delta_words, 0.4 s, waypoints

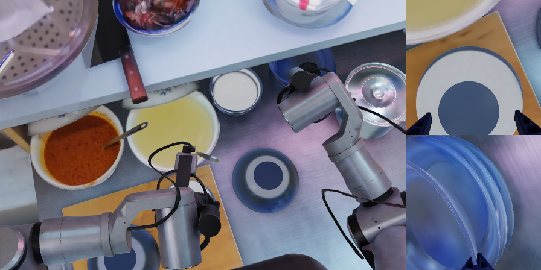R 236 974 518, 16 82 55, -23 57 -79, 3. L -32 959 224, 4 91 41, 100 0 -9, 71. Camera 1084, 0 93 37, 100 0 0

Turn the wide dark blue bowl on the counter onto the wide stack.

R away 1 tipaway 0 close 3 L left 3 down 2 near 1 tipaway 0 open 1
